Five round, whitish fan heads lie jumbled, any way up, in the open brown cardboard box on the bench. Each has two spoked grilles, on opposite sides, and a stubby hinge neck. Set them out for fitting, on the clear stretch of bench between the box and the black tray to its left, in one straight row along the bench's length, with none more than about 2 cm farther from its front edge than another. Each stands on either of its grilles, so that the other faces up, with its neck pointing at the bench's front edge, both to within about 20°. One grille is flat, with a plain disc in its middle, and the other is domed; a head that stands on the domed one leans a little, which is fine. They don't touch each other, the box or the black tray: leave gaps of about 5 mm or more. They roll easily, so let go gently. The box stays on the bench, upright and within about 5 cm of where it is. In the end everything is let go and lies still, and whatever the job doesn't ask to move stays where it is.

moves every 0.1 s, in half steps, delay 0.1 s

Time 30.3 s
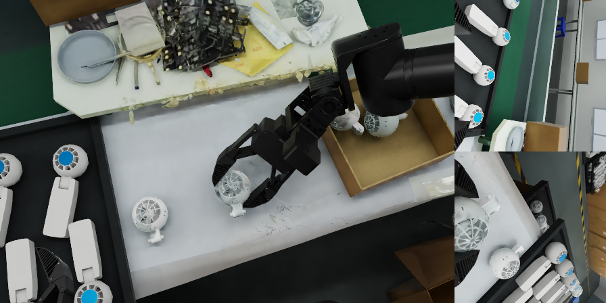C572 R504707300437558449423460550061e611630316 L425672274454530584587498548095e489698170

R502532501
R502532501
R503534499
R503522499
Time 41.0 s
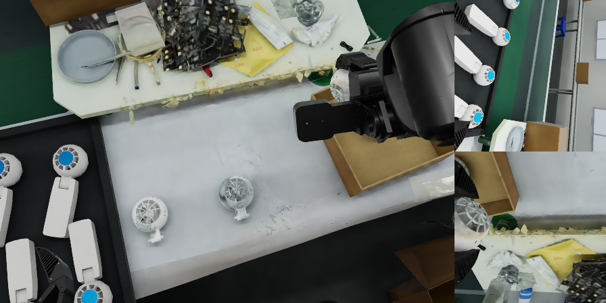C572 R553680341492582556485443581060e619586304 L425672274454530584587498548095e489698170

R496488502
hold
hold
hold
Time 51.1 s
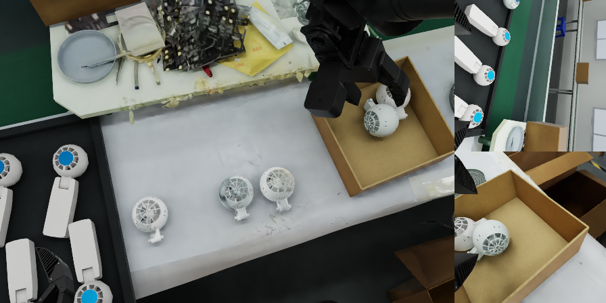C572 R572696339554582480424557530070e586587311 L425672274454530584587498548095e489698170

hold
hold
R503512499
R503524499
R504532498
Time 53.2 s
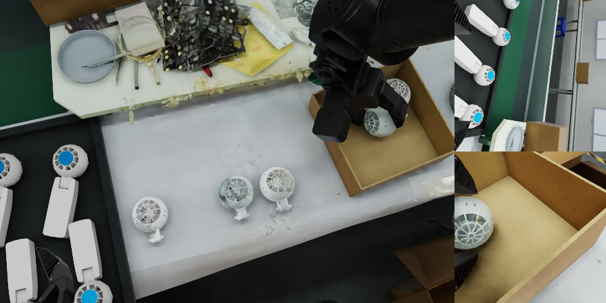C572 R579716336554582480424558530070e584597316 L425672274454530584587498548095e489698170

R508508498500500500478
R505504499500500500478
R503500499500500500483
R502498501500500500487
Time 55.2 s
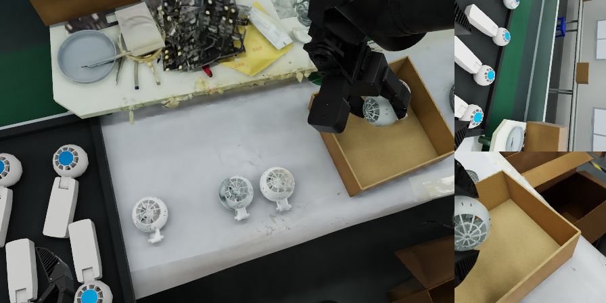C572 R573696334555581481424558530062e586585310 L425672274454530584587498548095e489698170

R492482498
R496494500
hold
hold
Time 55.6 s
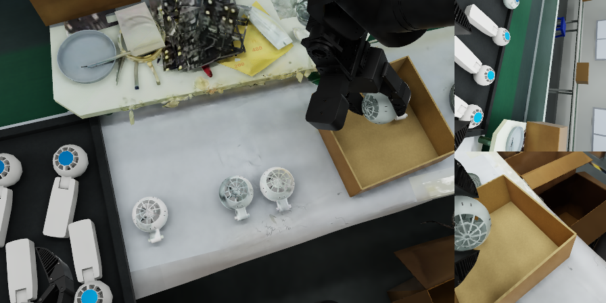C572 R572694334554582481424558530062e586583309 L425672274454530584587498548095e489698170

R497500501501498503490e503500499
R492502507501492505490e504498498
R482506515505484512490e504496498
R473508523509476517490e507492495
R463506527509468521490e510490494
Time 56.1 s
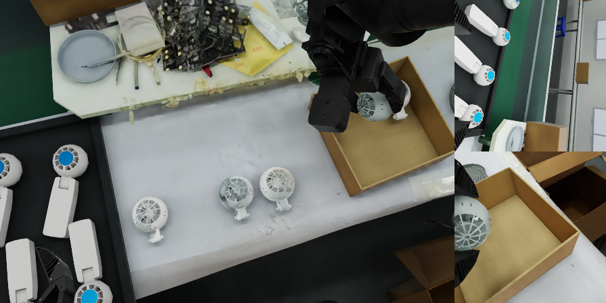C572 R569695337550586490417551523062e587582309 L425672274454530584587498548094e489698170

R454506527509460524490e511488493
R447504525510456527490e512486491
R436500514506450529490e515486490
R432494507504446530490e516484488
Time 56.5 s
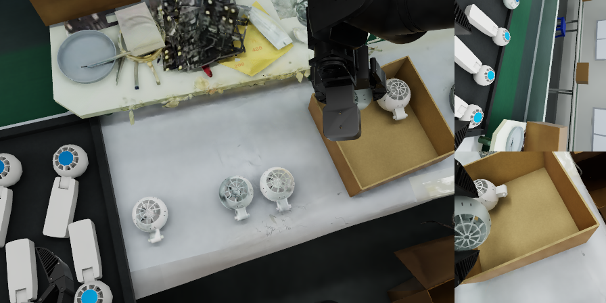C572 R556697343530595512405531491062e589579307 L425672274454530584587498548094e489698170

R431490495502442529490e516484488
R434488483498440527490e519484488
R442484469495438525490e519484488
R451482460492438521490e520482486
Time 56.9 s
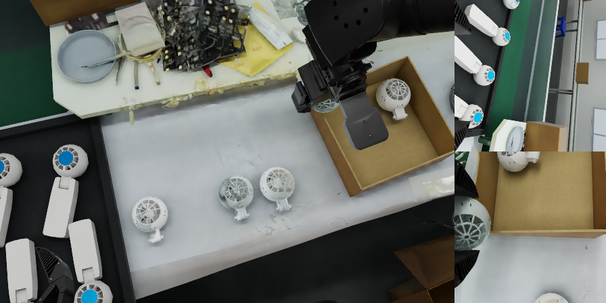C572 R545695340507598518412515454062e592576305 L425672274454530584587498548094e489698170

R465480452491440516490e518484485
R479480449491442511490e520484486
R495478449489444507490e521484484
R507478451489448503490e520486486
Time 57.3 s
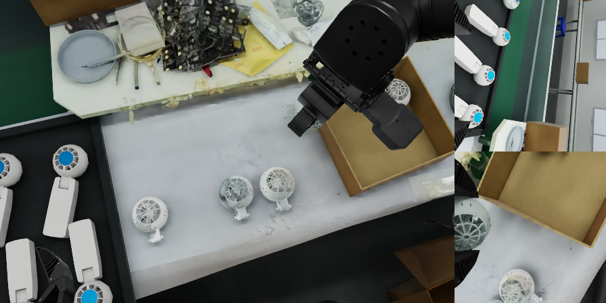C572 R540691330492599510439504421062e595573302 L425672274454530584587498548094e489698170

R520478458490454497490e517488487
R525480464491458495490e516490488
R529480473492464493490e516490488
R531482479493470492490e513492489
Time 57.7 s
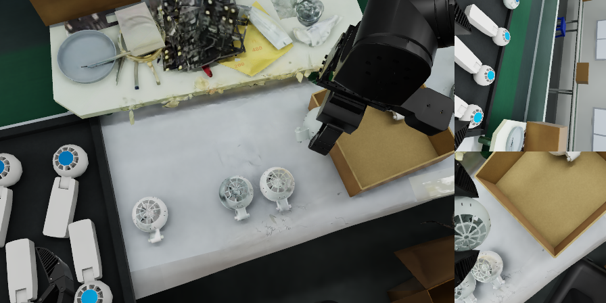C572 R547687322495600501469500405062e599571299 L425672274454530584587498548094e489698170

R529484486495476493490e512492491
R525486489497482494490e511494493
R520488493499488495490e510496494
R511492497499492497490e506498497
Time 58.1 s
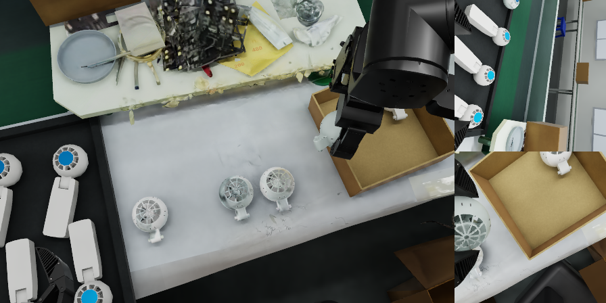C572 R551684320500600499480499402062e600570298 L425672274454530584587498548094e489698170

R503496499e504500498
hold
hold
hold
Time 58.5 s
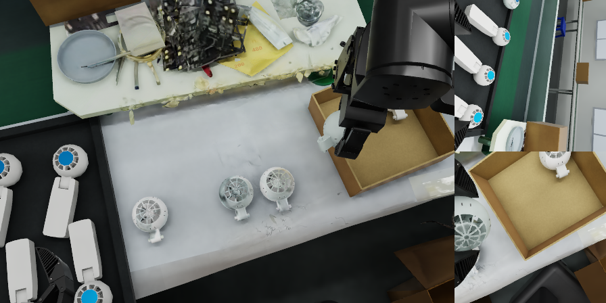C572 R551684320500600499482499402062e600570298 L425672274454530584587498548094e489698170

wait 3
R501502498498498499490e499502502
R505506496498492496490e491502504
R507514495498484492490e480502507
R513518494497474485490e469504510
R516522488495466481490e460508514
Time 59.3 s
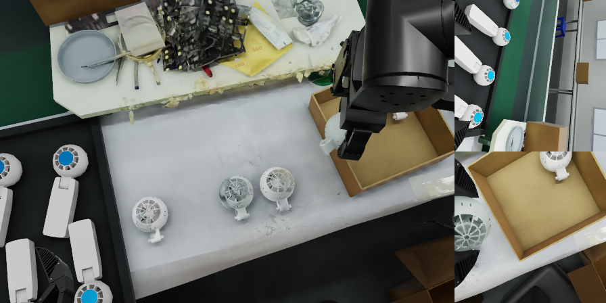C572 R553686320506600498493498400062e597570299 L425672274454530584587498548094e489698170

R517524487492460477490e453510514
R517526487492458474490e444514516
R513524489493454473490e440518516
R510524490492452470490e437522517
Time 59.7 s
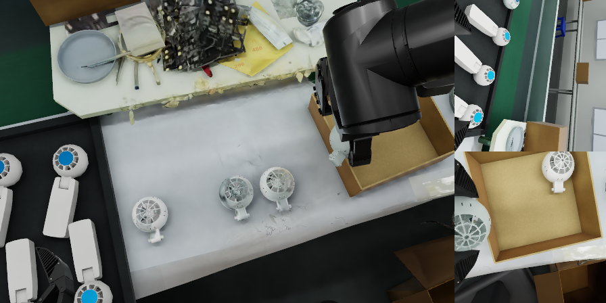C572 R556690319524597498522492403062e587573302 L425672274454530584587498548094e489698170

R506522490492452470490e435528516
R500520488492452470490e438530515
R493518489492454470490e439532513
R485518487493456473490e440534512
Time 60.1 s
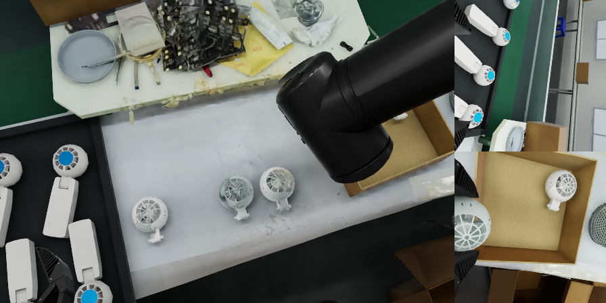C572 R557693318544590505551480416062e576578304 L425672274454530584587498548094e489698170

R480518486494458478490e447534508
R477516484495464481490e454532508
R477512484496470484490e459530507
R478510485498474487490e466526503
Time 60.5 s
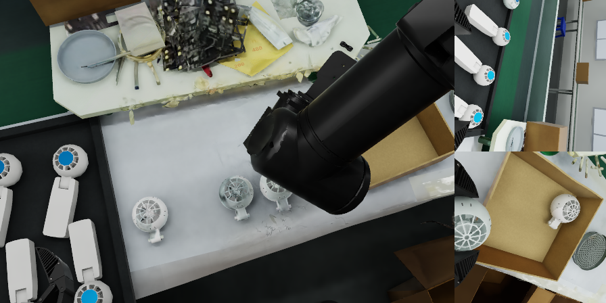C572 R552696316554583516567469433062e566584306 L425672274454530584587498548094e489698170

R485508487499480490490e476520502
R491506488499488495490e484512500
R497504494e493506500
hold
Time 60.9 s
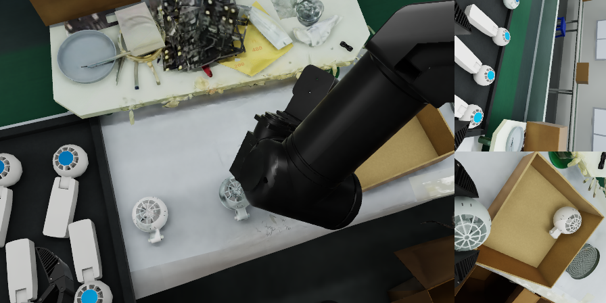C572 R550697314555581520572466440062e562587307 L425672274454530584587498548094e489698170

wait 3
R500512500
R500524500
R499532502
R499530502
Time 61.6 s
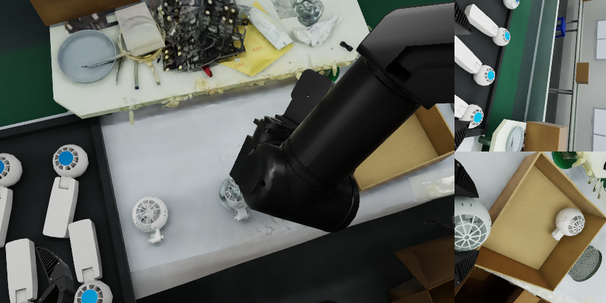C572 R550701314555581520572466440062e561590308 L425672274454530584587498548094e489698170

R499530502
R501530503e498538515
R502522501e503532515
R502524497
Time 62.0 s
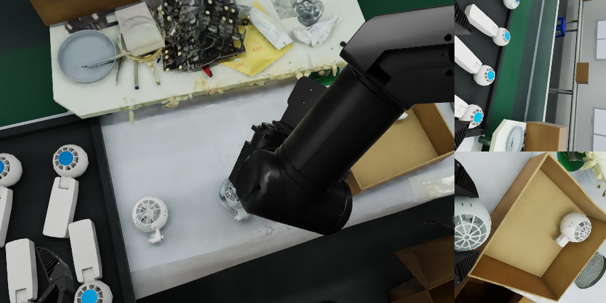C572 R550706314555581521572466440062e560596309 L425672274454530584587498548094e489698170

R498526499
R499530502
R499530502
R499530502
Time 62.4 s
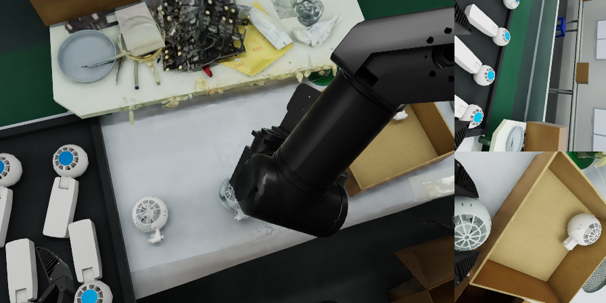C572 R549712314555581520572466440062e559601311 L425672274454530584587498548094e489698170

R502530501
R502522501e502526508
R502514501e505520507
R503510499
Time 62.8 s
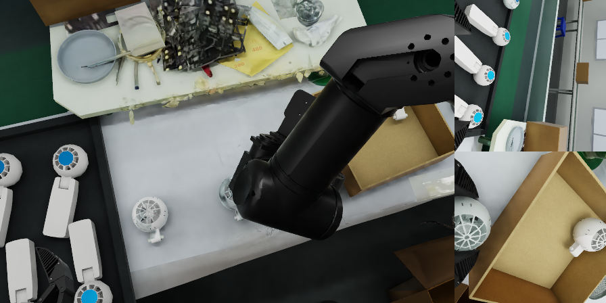C572 R550716314555581521572466440062e558605312 L425672274454530584587498548094e489698170

R499506502500502500514
R499504502500502500509
R499500502500500500506
R499496502
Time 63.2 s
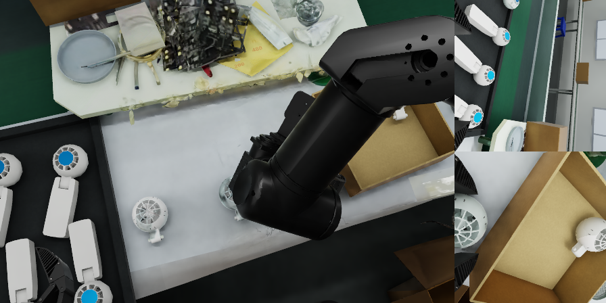C572 R549717314556581520572466440070e558606312 L425672274454530584587498548094e489698170

R493486500
R488478500
R486472501
R486472501
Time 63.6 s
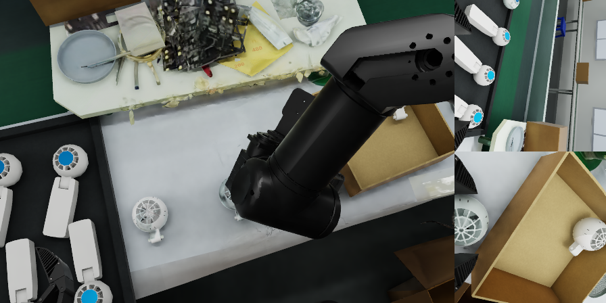C572 R548713314556581520572465440070e558604311 L425672274454530584587498548094e489698170

R486472501
R487474499e507486500
R487472499e507488500
R488478500
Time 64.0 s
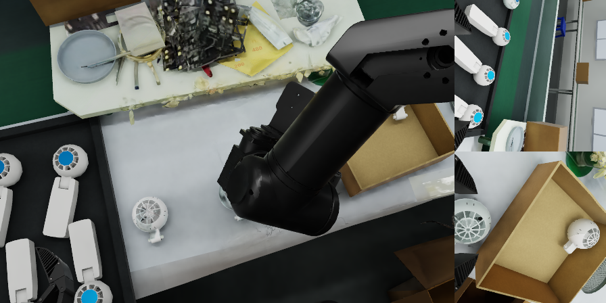C572 R545708314556580520572465440070e558600310 L425672274454530584587498548094e489698170

R492476502
R496472502
R497470501
R497470501
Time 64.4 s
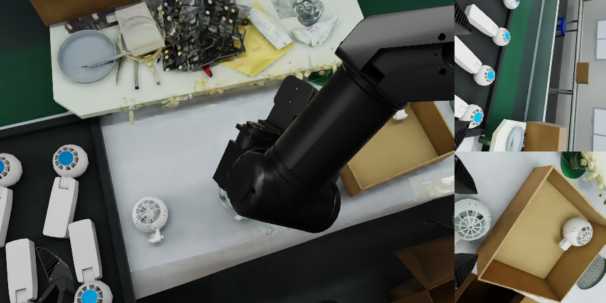C572 R544702314556581521572466440070e560596310 L425672274454530584587498548094e489698170

R497472501
R497472501
R498472499e516486500
R497470501e516486500
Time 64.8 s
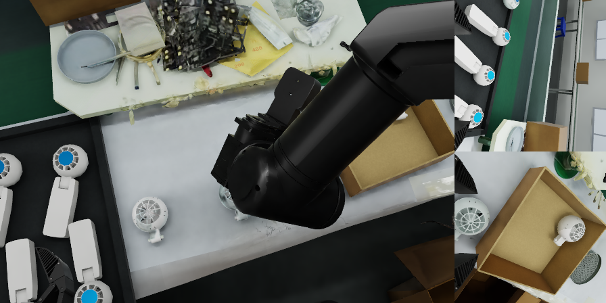C572 R544697314556580520572465440070e561592309 L425672274454530584587498548094e489698170

R497470501
R497472501
R497484501
R500496500
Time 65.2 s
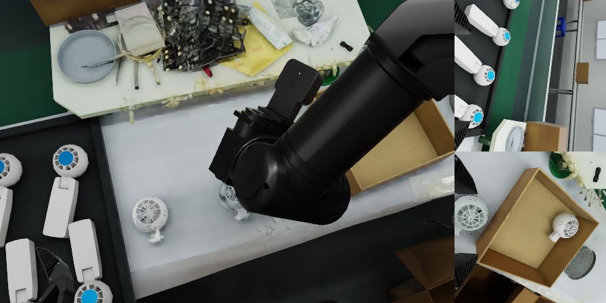C572 R544692314556581521572466440070e564590308 L425672274454530584587498548094e489698170

R500500500
hold
Re503500502
R501502505500504504500e508498502
R505506512500506507500e514496504
R508508518502510508500e519494504
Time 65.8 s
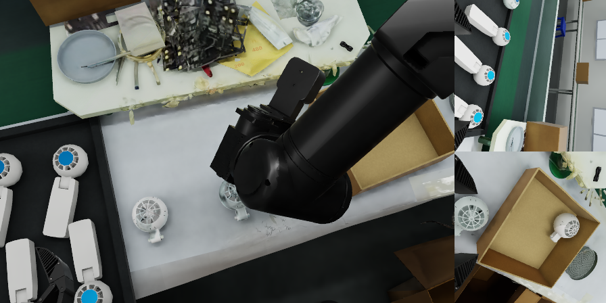C572 R544692315554582519572468439070e565589309 L425672274454530584587498548094e489698170

R510510522503512511500e523494504
R514512529504514516500e531492506
R516512532505518519500e536490505
R517514535505520519500e538492506
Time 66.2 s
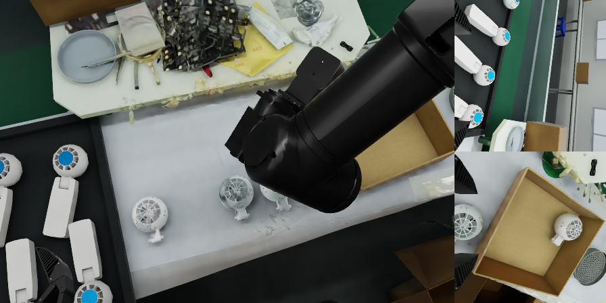C572 R546695320546587516568477431070e571588310 L425672274454530584587498548094e489698170

R517514538509522521500e541494505
R521514540510524522500e545494505
R523510541510526522500e551494504
R523510544511530525500e554494503
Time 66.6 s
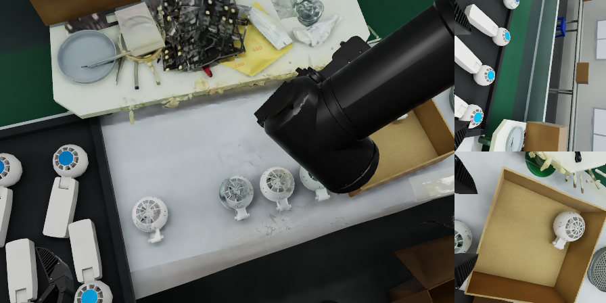C572 R550698327534593516559492419070e580586311 L425672274454530584587498548094e489698170

R526510543513530526500e556496502
R528508544516532525500e557498501
R532506541517534523500e556500500
R532502541518534522500e557502498
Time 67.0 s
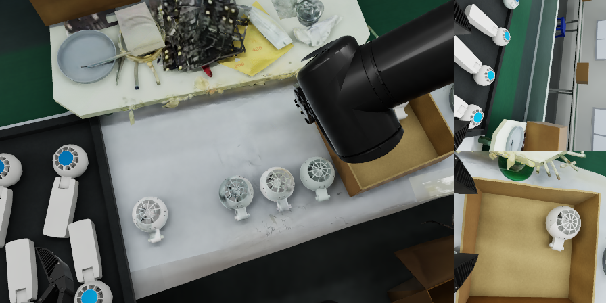C572 R555700335520596520539510408070e591586311 L425672274454530584587498548094e489698170

R535502539518536522500e558504496
R539500536519536520500e558506496
R543498534518536517500e556510495
R543498529517536514500e551512495
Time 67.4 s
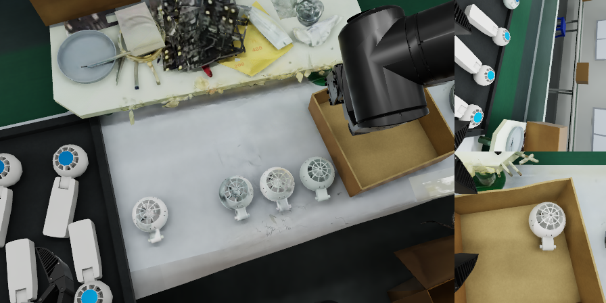C572 R562700342512595528512527404070e603587310 L425672274454530584587498548094e489698170

R545498526516536512500e548514493
R545498522516534509500e545514494
R544498516514532508500e543516493
R544498512510530506500e541516493
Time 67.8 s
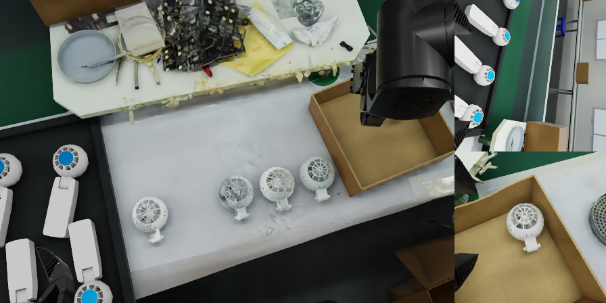C572 R571700346514592536487538408070e612590309 L425672274454530584587498548094e489698170

R542498508510528503500e536516493
R538498506508526502500e532514493
R535498504506522501500e527512493
R530498504506518501500e525512493
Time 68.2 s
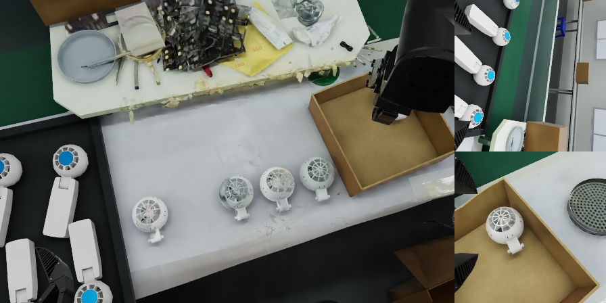C572 R579699347519590539470543415070e618593308 L425672274454530584587498548094e489698170

R523500500504514500500e519510495
R517500498503510499500e514508496
R509500501502506501500e508504498
R506500501e504500498
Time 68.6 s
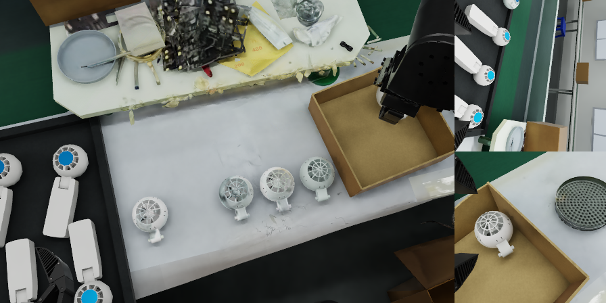C572 R582699347521589539463545418070e621594307 L425672274454530584587498548094e489698170

hold
hold
hold
hold
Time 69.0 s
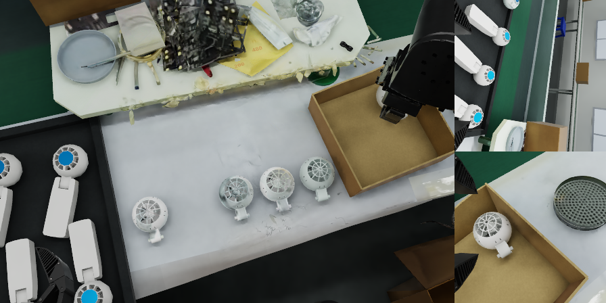C572 R582699347521590539463545419070e622595307 L425672274454530584587498548094e489698170

R502514501
R501524503
R503532502
R501530505
R501530505
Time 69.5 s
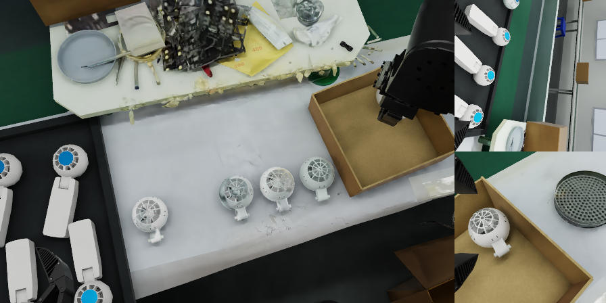C572 R582705348521590539463544418070e621596308 L425672274454530584587498548094e489698170

R500524504
R503524506
R505524512
R506526513
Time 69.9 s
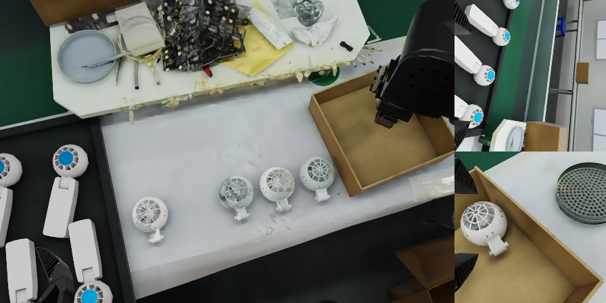C572 R583710349521590539463544418070e619599310 L425672274454530584587498548094e489698170

R506526513
R506526513
R506526513
R505522512
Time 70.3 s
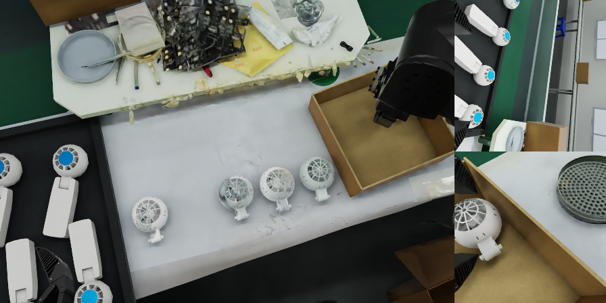C572 R584715352521590539463544418070e618601311 L425672274454530584587498548094e489698170

R504516509
R503510506
R500504504501500498478
R499502502500500500478
